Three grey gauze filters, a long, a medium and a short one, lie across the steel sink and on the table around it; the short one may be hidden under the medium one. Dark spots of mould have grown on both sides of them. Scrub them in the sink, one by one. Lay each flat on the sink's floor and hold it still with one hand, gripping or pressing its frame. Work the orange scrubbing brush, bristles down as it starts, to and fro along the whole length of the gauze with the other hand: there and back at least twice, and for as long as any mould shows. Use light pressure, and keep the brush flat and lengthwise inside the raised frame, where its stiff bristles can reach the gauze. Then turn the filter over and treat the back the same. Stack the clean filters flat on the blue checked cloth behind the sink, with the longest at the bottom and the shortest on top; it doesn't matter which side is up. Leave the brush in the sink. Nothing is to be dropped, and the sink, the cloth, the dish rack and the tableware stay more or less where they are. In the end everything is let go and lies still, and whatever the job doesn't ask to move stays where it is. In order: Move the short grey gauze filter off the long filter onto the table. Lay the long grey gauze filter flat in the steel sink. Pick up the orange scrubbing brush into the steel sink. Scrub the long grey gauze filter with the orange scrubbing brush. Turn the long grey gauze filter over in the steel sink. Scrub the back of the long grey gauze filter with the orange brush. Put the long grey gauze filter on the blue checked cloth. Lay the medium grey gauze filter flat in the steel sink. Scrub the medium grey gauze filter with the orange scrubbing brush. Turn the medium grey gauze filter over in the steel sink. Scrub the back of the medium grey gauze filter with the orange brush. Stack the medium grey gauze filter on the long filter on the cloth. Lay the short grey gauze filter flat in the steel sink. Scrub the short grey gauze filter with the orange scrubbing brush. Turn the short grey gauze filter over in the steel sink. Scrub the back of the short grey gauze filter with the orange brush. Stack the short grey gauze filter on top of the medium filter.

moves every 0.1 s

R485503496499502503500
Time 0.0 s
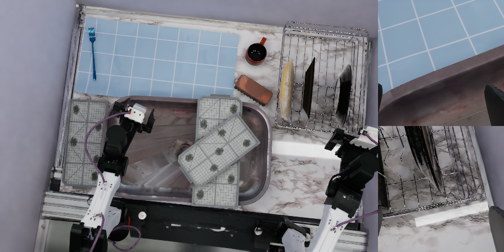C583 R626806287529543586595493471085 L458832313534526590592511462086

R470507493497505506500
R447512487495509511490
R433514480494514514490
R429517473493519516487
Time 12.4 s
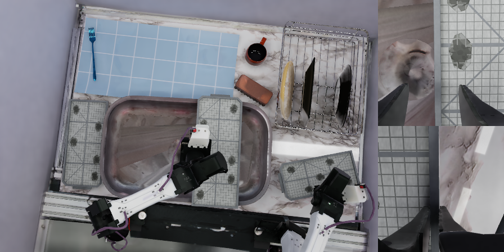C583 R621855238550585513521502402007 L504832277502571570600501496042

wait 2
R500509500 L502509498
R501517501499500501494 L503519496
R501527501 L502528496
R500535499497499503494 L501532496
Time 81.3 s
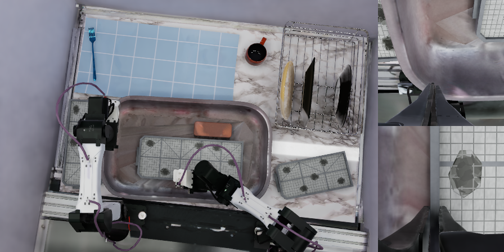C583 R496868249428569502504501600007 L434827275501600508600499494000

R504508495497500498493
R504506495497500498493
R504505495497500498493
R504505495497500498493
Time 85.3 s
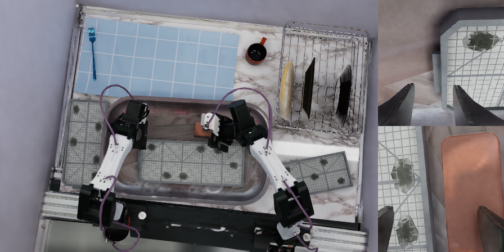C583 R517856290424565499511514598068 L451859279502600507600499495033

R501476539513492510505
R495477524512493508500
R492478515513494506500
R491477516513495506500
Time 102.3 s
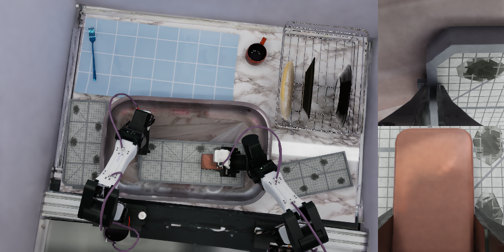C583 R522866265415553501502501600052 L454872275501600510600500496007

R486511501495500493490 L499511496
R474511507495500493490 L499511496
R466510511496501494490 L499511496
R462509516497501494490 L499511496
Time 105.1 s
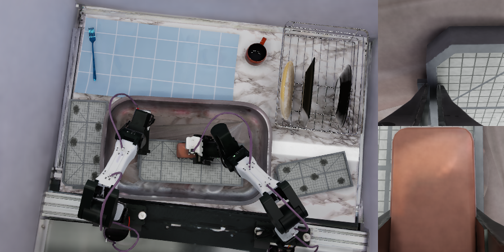C583 R501868275416554500501502600052 L454872275500600510600500497007

R564509490496500494490 L499511496
R564507490497500493490 L499511496
R562508489497500493490 L499511496
R557510488497501493490 L498511496
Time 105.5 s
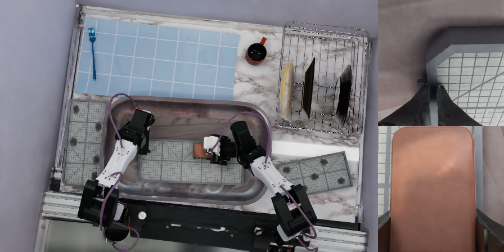C583 R515868276416554499501503600052 L454872276500600510600500497007

R548511488497501494490 L499511496
R529510485497500494490 L498511496
R515508483497501494490 L498511496
R508507481496501493490 L498511495
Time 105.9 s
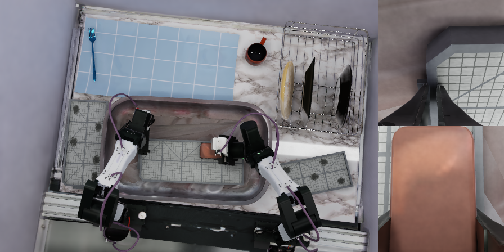C583 R521868275416554500500501600052 L454872276500599510600500498007

R505507480496501493490 L498511496
R504506481495502494490 L498511495
R501506480495501494490 L498511495
R499506478494501495490 L498511495
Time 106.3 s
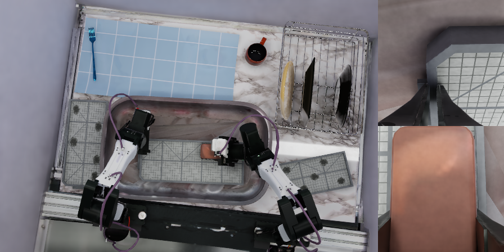C583 R521868275417555502502500600052 L454872276500599510600500498007

R498506477494500495490 L498511495
R498505478494500495490 L498511495
R500504481495500496490 L498511495
R502504483495500496490 L498511495
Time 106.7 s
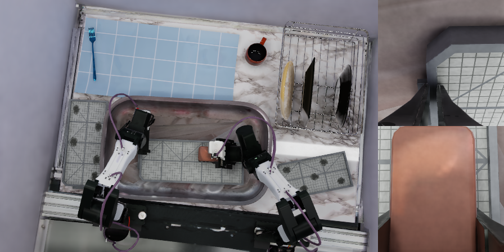C583 R519868272417556501502501600052 L454872276500599510600500498007

R504506485495500496490 L498511495
R505506485495500496490 L498511496
R500500500500500500490 L498511495
L498511495
L498511495
L498511496
L498511495
L498511495
L498511495
L498511496
L498511495
L498511495
L498511496
L498511496
L498507495498501500521
L498503496498501500521
L498501495498501500519
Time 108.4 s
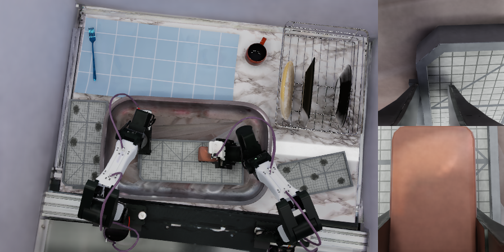C583 R519868272417556501502501600052 L455871276503599510600497497025

L493499495498500502500
R500485499 L493494495498500503500
R500469500 L493488495498500503500
R500452502 L493474496498500502500
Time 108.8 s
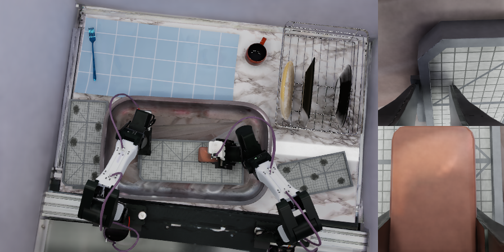C583 R519867272418557500502503600052 L455871274502600508600498497026

R499437506 L494460498
R499437520 L498454499501502500500
R500449528500501500490 L499455496502504499500
R501472544497502498490 L507468486503512497500
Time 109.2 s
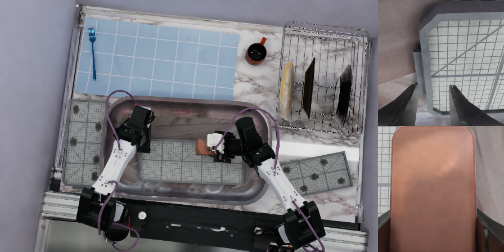C583 R515850279417555502502499600052 L455860276503599510600498496026

R501491556495501496490 L514479479504519495500
R504510557494502496490 L527488473508529491500
R506518548495501497490 L534495469510535488500
R507525528497500498490 L539499470511539485505
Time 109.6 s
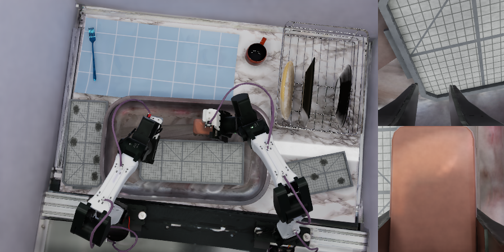C583 R514855296419559500504505600052 L462856268511598515595493471027

R505528517 L543499476513540483505
R505529509 L545499479515540482505
R504528509503499502490 L547499479515541481500
R505523507504499502490 L548498479516541480500
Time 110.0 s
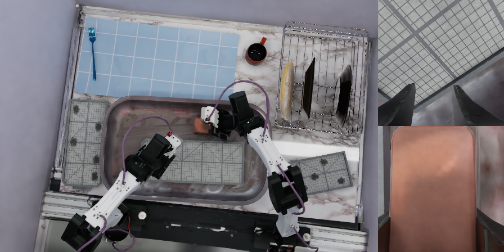C583 R514865297420560498504509600052 L474858260531594518576487436031

R505519507504500502490 L549496481516541480500
R505514508504500502490 L550496480516542479500
R505511509505500503490 L551495479516542479500
R504507505504500502518 L551495479516542479500
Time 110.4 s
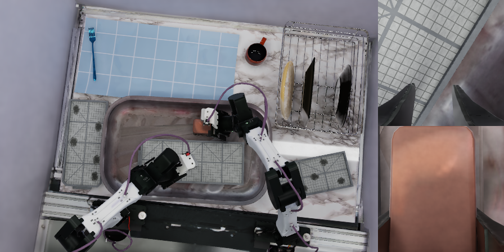C583 R514870298420560499504508600052 L486859252550586512544488411031

R505505500503500502518 L552493478516542478500
R505503499502500501517 L548492480515539479505
R505499500 L544492482514536480505
R506497500 L532493489510525485500
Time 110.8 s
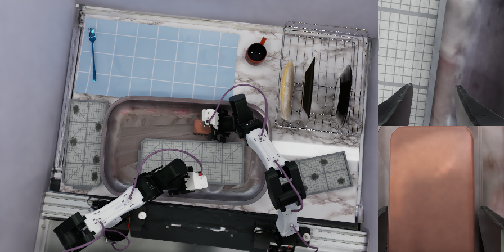C583 R514871298419558499504506600069 L498859247564577502509495401035

R506495500 L521494494506516489500
R506487500 L513494498504510492500
R506479500 L509495498503507493500
R506465500 L507496498502506494500
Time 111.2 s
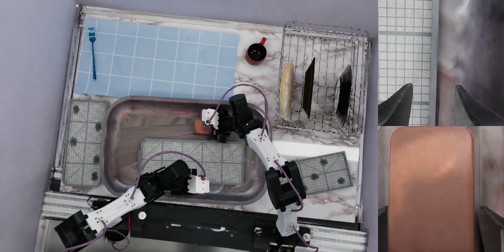C583 R514871298419559499504507600069 L501858246567574500502499400035

R506451500 L506497497501505495500
R505442502 L505497497500504496500
R505437503504500501500 L503497499500503497500
R505451502503500500500 L502498499
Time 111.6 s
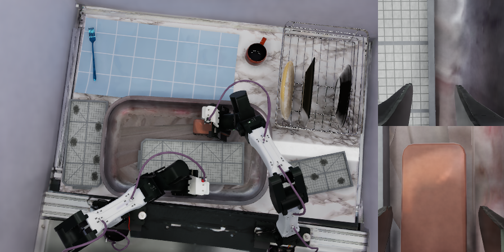C583 R514860299419559499503506600069 L502858246570572497497499400035

R507467499
R507480498
R508484498 L498500501
R507483501 L499500501
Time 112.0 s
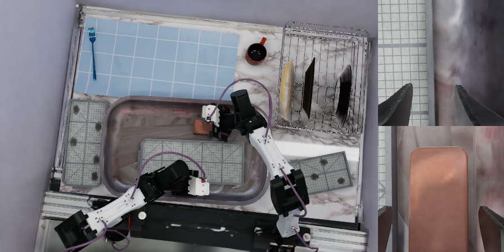C583 R514858298419559498504509600069 L503858245570571497496499400035

R506483502503501500500
R504483503504500501500
R503484504504500501500
R502489504504500501500
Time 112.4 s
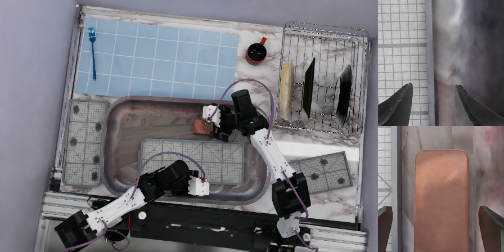C583 R514854297419559499503506600069 L503858245570571497496499400035

R502497503
R502503501
R502505500
R501505500
